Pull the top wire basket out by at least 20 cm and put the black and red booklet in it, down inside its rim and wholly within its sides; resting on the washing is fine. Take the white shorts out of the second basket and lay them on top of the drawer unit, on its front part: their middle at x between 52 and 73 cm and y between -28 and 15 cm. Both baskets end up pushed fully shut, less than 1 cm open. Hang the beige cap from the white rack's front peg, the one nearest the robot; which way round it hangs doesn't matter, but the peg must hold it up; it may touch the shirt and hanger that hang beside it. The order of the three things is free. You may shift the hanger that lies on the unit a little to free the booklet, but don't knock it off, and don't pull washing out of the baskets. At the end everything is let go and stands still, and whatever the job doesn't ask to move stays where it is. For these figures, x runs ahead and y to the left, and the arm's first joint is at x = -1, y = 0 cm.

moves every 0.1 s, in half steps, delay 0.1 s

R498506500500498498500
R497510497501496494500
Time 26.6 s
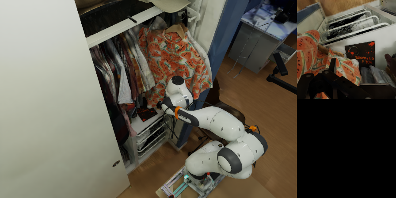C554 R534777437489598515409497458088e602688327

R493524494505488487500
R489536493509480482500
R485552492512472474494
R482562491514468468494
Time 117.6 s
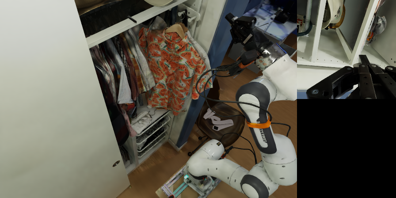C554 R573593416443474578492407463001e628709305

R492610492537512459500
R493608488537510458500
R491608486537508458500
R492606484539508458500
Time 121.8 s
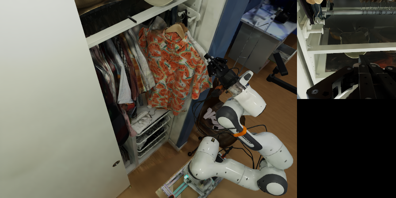C554 R569648427432465564431502428001e660745319

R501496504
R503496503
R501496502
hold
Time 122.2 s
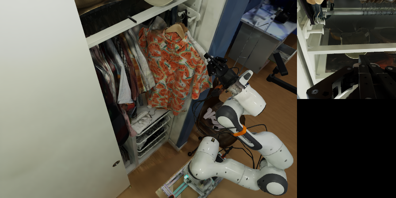C554 R569648428432466565431502428001e660745319

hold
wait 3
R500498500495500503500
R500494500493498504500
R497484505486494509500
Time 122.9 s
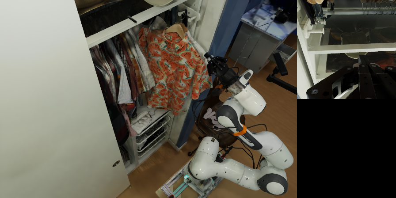C554 R569647428432466565431501428001e660744319

R496474509478492513500
R492462517469488519514
R487452519463486524506
R486446523459484525508
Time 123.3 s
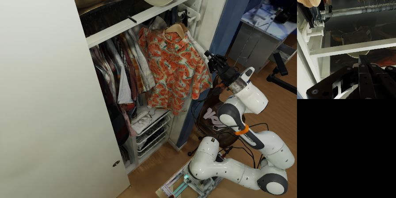C554 R569644429431468565435489425007e659741319

R484444525458484527500
R485442527457484527505
R488444526457484527500
R490444526457484527505
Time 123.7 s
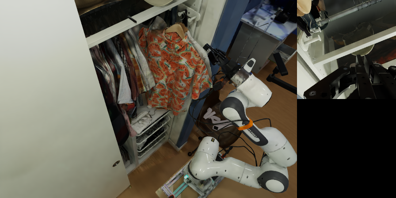C554 R567637431429472565444465425010e656733321

R491444527458484527500
R491444527458484529506
R491444529458484529500
R491444529456484528506
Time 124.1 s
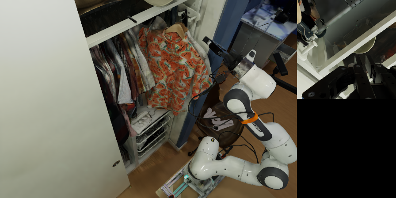C554 R565629434427476564457443430016e653725323

R493444529457484527500
R495444530457484527506
R495444530456484528500
R497444530456486528506
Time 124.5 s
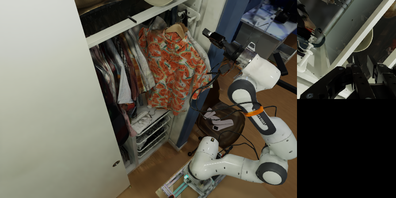C554 R562621436424480561472424441022e649718326

R497444530456486528500
R493446535458486527505
R489446538459486525500
R480450547461488524500
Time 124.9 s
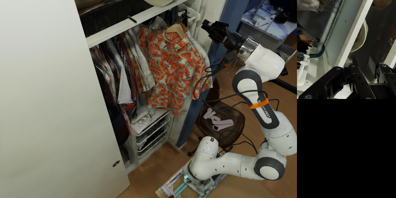C554 R560613438421482558488411456027e645711329

R475454554463490524500
R463458561466490523500
R455460567466492521500
R451464568471494518500e443448550
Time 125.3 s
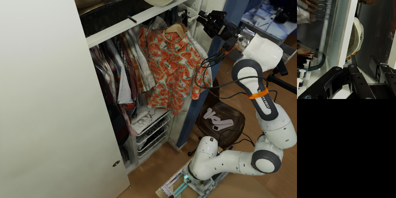C554 R553607442418483555501404472028e639705335

R455468567476496515500
R463474561479498511500
R484482550486500509500
R494484542488500507500
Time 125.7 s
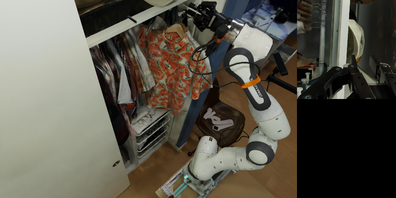C554 R543602448417484553508402482028e632698341

R501488537488500507500
R502490535488500507500
R504492536490502508500
R504494536490502506500
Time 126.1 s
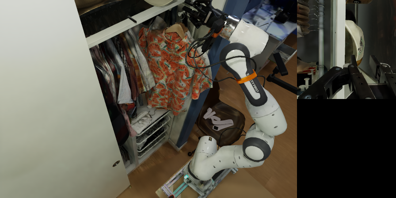C554 R539600451416484552510402486028e628696344

R504494536490502506500
R506494536490502506500
R506494534490502506500
R508496533493504504500
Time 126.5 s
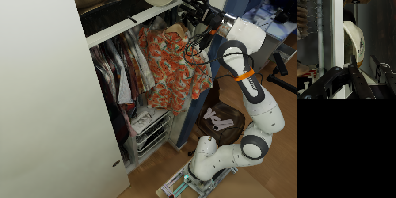C554 R537599452416484551512401489028e626695346

R513498530493504504500
R518500527495504503500
R522502526495504503500
R523502524495504503500
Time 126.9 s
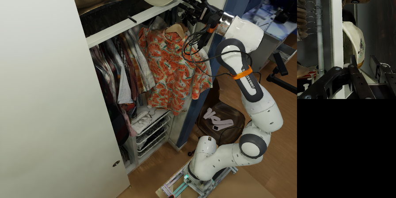C554 R535599453416484551512401489028e625694347

R523502524495504503500
R520502519495504503500
R511502513
R503502505
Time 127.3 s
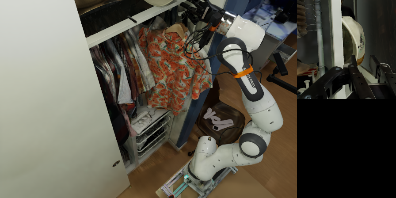C554 R538599456417484553514401491028e625694347

hold
hold
hold
hold
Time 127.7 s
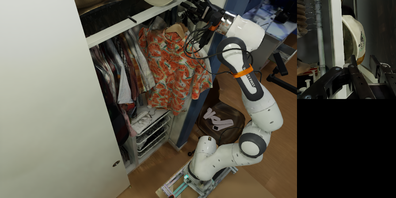C554 R538599456417484553514401492028e624694347

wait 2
R493500504
R482500508
R474498512
R469496517
R468494521
R469494525
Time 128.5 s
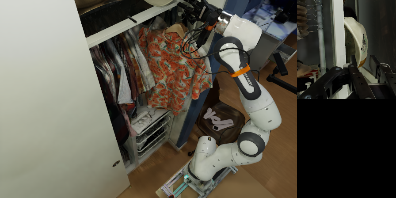C554 R534600457416485553513401492028e623693348

R471492526
R475490525
R480488522
R483488520
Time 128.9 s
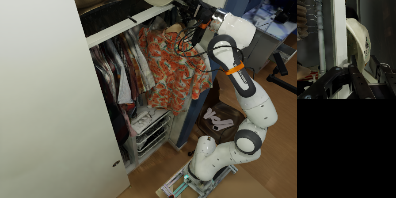C554 R529599459416485553512401492028e620691351

R483488520
R482490522
R482490524
R482490524
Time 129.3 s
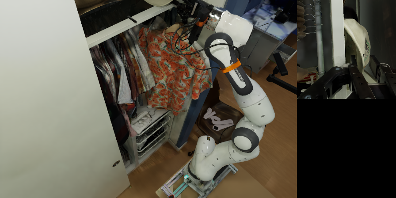C554 R526598461417485553512401492028e617690352

R482490522499500504484
R483492520499500504484
R490494516501500504473
R495494513501500504487
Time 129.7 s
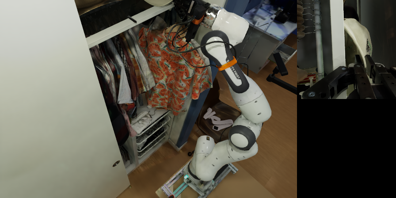C554 R523597463417486553511401492012e614690354

R502494511501500506489
R504494509
R504494507
R504494507
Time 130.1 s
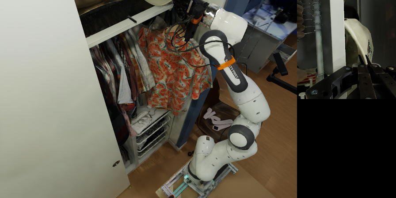C554 R523597464417486554512401492003e613689355

R504496507
R501498504
hold
hold
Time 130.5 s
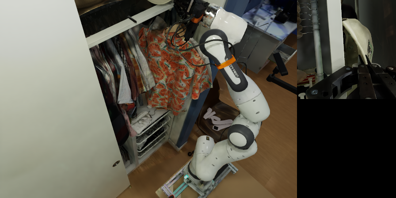C554 R523597465417484554514401492003e613689355

hold
R513488489
R525476481
R535466474
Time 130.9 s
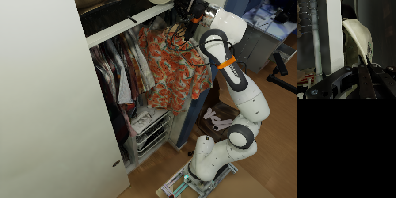C554 R524596465417483554515401491003e613689355

R541464467
R531478473
R521492480495498495498
R512504486493500494498
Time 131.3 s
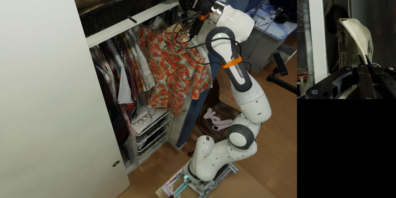C554 R528590462417480553516402489003e613689355

R506510491493500494498
R506512493493502496498
R505512495493502496498
R505512495495502497498
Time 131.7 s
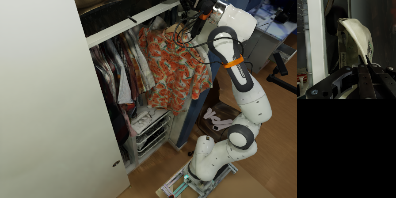C554 R529590461417481552515402489003e613689355

R503510497
R500508498
R498508500
R498506500
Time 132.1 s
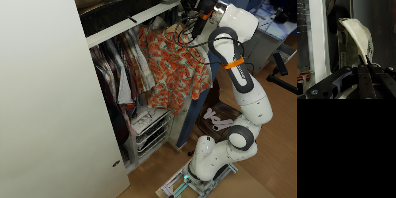C554 R529590460417483553514401491003e613689354

R500506500
hold
hold
R503498497
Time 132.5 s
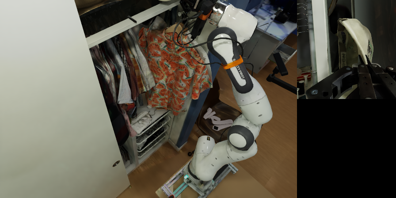C554 R529591461417484553513401492003e613689354

R503498497
R503498497
hold
hold
hold
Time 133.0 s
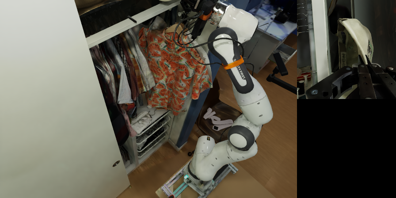C554 R529591460417484553514401492003e613689354

hold
hold
hold
R506498493
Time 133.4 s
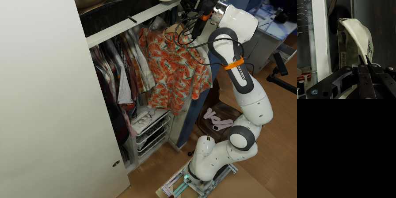C554 R529591460417484553514401491003e614689353

R514498485500504498498
R534498463502508499498
R552498445502514499498
R550502448500512500498
R555506441500514498498
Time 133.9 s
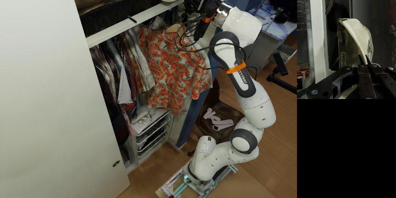C554 R533589455419483557513402489003e616690349

R557510442500516498498
R564512441500518498498
R547514458500514500498
R552514457500514500498
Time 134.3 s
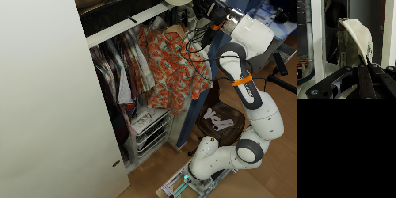C554 R541588445424482562511402485003e621692339

R556514456500516500498
R564512450498518500498
R550512463498514500498
R553512459498514500498
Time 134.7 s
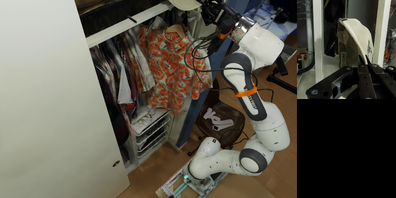C554 R549588436428480567510402482002e624695330

R557514458498516500498
R565514454496518499498
R554514466496514499498
R556514462496516499498
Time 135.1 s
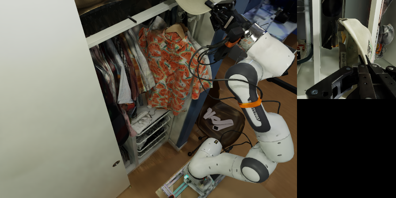C554 R556587427433479571508403479002e625699321

R559516461496516499498
R567514454496518499498
R553516468494514499498
R550526471499516494498
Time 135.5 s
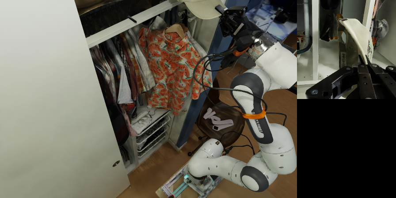C554 R564587419438477575506403476002e625703313

R549536475505516489498
R537556491515516479498
R528570503523514473498
R519578515531512466498
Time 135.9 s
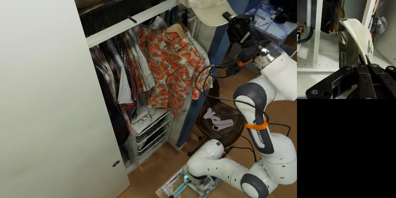C554 R569590413443476579498405470002e627707307

R514584520533510465498
R511584521534508463498
R509582521534506463498
R510580519533504465498
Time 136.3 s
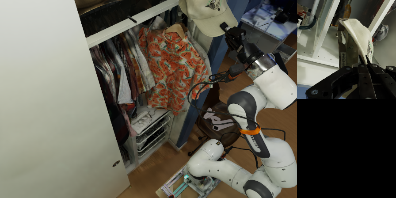C554 R570601413445473579477414455002e633714303

R512576517533504465498
R512576517533504465498
R512574517536504463498
R512574517536506463498
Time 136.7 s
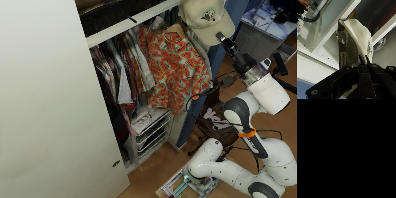C554 R570612415443470576460429442002e641722304

R512574517535506465498e555558526
R512574517533506465498
R514574520533506465498
R512574528533506465498
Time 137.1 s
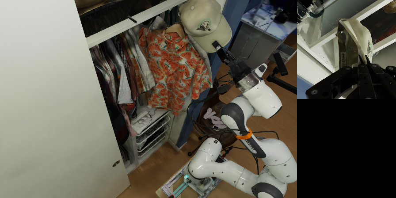C554 R570622416440467573445451433002e648730307

R510574535535504465498
R506574545533504467498
R505566548530502470498
R503556546525502475498
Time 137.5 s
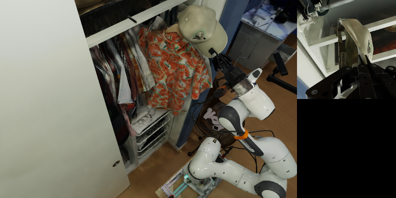C554 R569633419437466570434475429002e654737311

R507544541519502480498
R509534537514502485498
R512526534511502488498
R513520532508502492498
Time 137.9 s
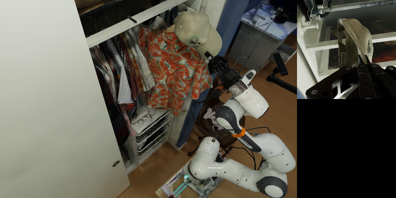C554 R568641423434466567431491428002e658741316

R513516532508502494498
R513514532506500493498
R515514532506500493498
R515514532506500493498e513508524
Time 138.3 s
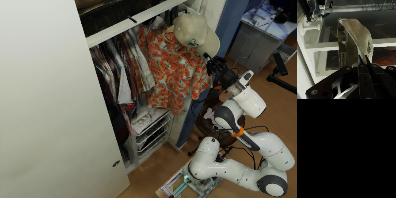C554 R567644425434466567430498429002e659742317

R516510529e509508521
R517508525
R517504523
R518500521
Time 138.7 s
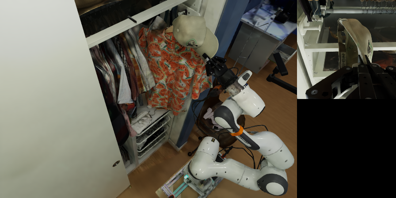C554 R567645426433466566429503430002e659742319

R518500521
R518500521
R516498520
R511496513
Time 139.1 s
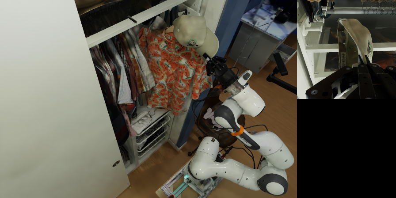C554 R568646427433466566429502429002e659743319

R506494508
R503492503
R501494502
hold
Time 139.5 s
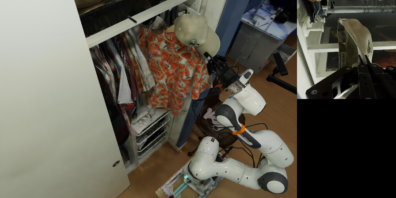C554 R569645428433465565430501428002e660743321

hold
hold
hold
hold
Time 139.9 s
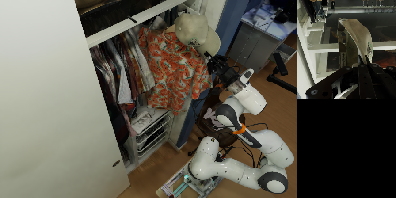C554 R569645428433465565430501429002e660743321

hold
hold
hold
hold
hold
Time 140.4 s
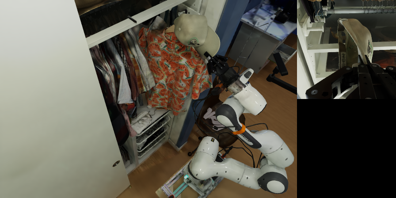C554 R569645428433466565430501428002e660743321

hold
R505508512505506495498
R513514522511512488498
R519520531514518483498
R525524541517520481498
R531522542514518485498
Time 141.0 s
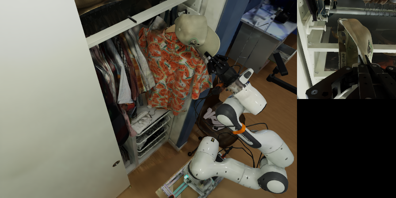C554 R570646430433466566428508431002e660743321

R533518541511516488498
R538512540508510494498
R539508536507508498498
R539506536504506499498
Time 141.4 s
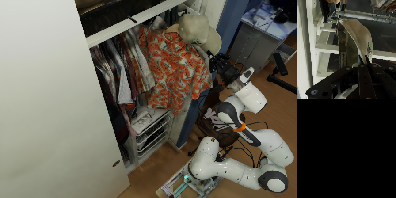C554 R575649435435467569424515436002e661744321

R537504534
R525504523
R513502513
R499512506502500499498
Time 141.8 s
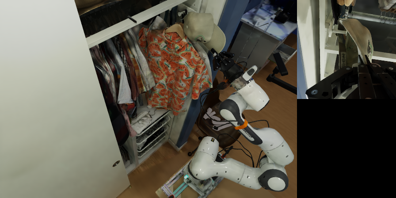C554 R580649440437467571423515438002e661744322

R489524503500502500498
R482534506498504501498
R478544507495506503498
R480546507495508505498
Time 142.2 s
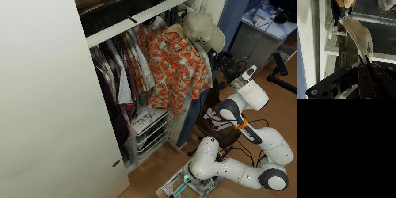C554 R579651441437467571423515438002e661744322

R484546508493508504498
R483550510491508504498
R487546511491506504498
R489546512491506504498
